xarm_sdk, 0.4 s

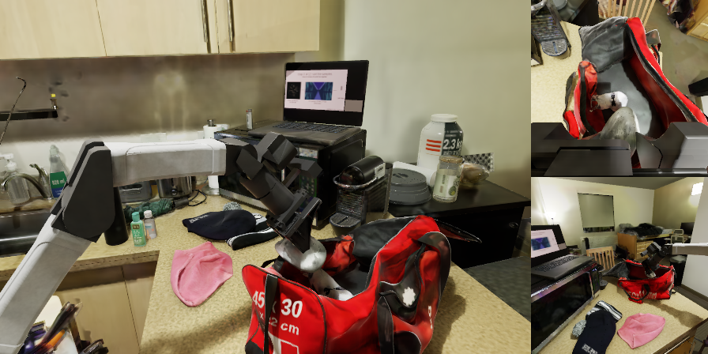R 550 -112 187, 57 -31 -76, -30 -94 16, 56. Camera 115 -529 561, 61 72 -34, 75 -65 -4
arm.set_servo_cartesian([550.5, -111.6, 187.3, 167.9, -38.8, -9.8])
arm.set_gripper_position(642)

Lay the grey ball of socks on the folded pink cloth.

arm.set_servo_cartesian([544.0, -50.2, 231.1, 166.0, -44.2, -3.4])
arm.set_gripper_position(179)
